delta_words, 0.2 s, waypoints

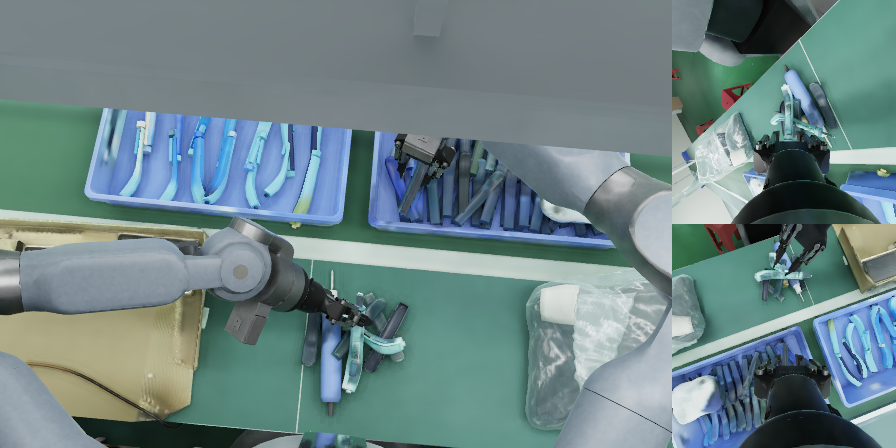R 128 1026 413, -8 99 -10, -90 -2 44, 33. L 38 1069 190, 58 81 -8, -67 54 51, 39. Camera 1154, 0 95 31, 100 0 0

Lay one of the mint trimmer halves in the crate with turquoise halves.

R right 0 L right 1 down 3 near 2 tipaway 0 close 6
